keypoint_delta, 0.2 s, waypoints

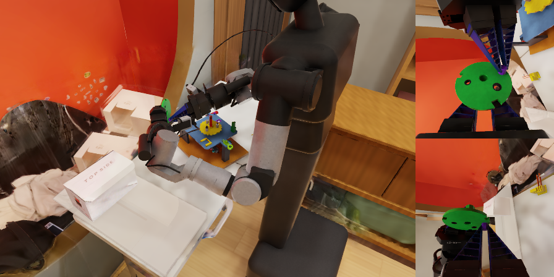R -133 699 859, -92 24 -30, 15 95 27, 13. L -184 666 855, -14 22 97, 5 98 -21, 24. Camera 942, 0 68 73, 100 0 0

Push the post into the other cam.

R499500501498488497502512503 L500500500500477505502524495
